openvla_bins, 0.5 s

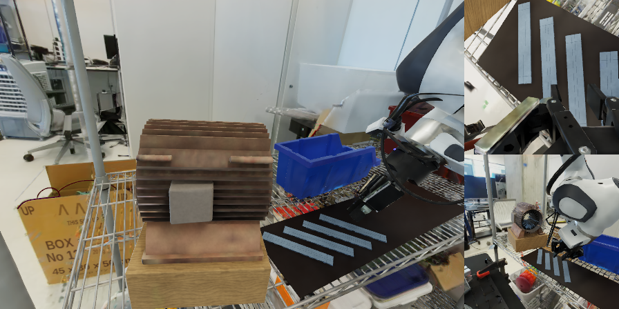R 263 123 481, -61 75 26, 37 -3 93, 36. Camera 365, 7 -91 -42

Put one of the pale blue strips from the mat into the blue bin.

166 145 141 161 149 107 103
